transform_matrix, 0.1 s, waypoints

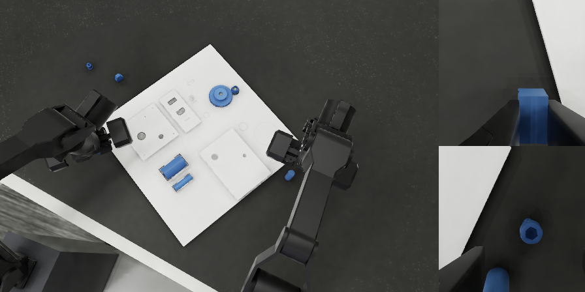R 451 -291 67, 18 -2 -98, -9 -100 0, 45. L 321 187 52, 16 14 -98, 66 -75 0, 9. Camera 185 -180 897, 27 11 -96, 34 -94 -1
right matrix: 0.980 -0.090 0.175 0.451 -0.088 -0.996 -0.015 -0.291 0.176 -0.001 -0.984 0.067; gripper: 0.045
left matrix: 0.731 0.665 0.157 0.321 0.651 -0.747 0.136 0.187 0.207 0.003 -0.978 0.052; gripper: 0.009

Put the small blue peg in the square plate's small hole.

right matrix: 0.981 -0.091 0.174 0.451 -0.090 -0.996 -0.016 -0.291 0.174 0.000 -0.985 0.066
left matrix: 0.857 0.487 0.166 0.358 0.478 -0.873 0.094 0.163 0.191 -0.001 -0.982 0.062; gripper: 0.002
